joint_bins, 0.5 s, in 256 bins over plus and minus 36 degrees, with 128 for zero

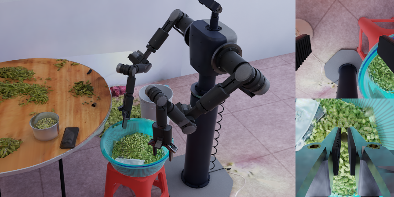R joints -48 94 50 -81 23 97 48, 519 -19 -88, 24 19 -95, -3 -98 -21, 8. L joints -130 -105 89 -104 22 146 -33, 453 418 30, -5 2 -100, 66 -75 -5, 75. Camera 919 1472 1157, -29 -77 -56, -94 35 0

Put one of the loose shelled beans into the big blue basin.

116 135 94 146 125 87 153 25 128 128 128 128 128 128 128 255
